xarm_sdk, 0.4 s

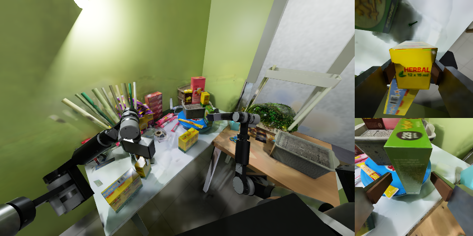R 754 -442 164, 83 -7 -55, -8 -100 0, 66. L 514 72 119, -1 0 -100, -53 -85 0, 42. Base. Head -14 34. Camera 128 -12 643, 80 -20 -57, -25 -97 0
right.set_servo_cartesian([753.9, -441.8, 163.8, -180.0, -56.8, -4.5])
right.set_gripper_position(760)
left.set_servo_cartesian([513.7, 72.1, 118.8, 180.0, 0.4, -32.3])
left.set_gripper_position(483)
base.move(0.0, 0.0, 0.0)
head.move(-14.2, 34.4)

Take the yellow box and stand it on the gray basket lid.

right.set_servo_cartesian([739.6, -440.9, 181.9, -180.0, -56.8, -4.5])
right.set_gripper_position(750)
left.set_servo_cartesian([508.7, 61.0, 137.2, 180.0, 0.4, -32.3])
left.set_gripper_position(423)
base.move(0.1, 0.0, 0.0)
head.move(-14.2, 34.2)
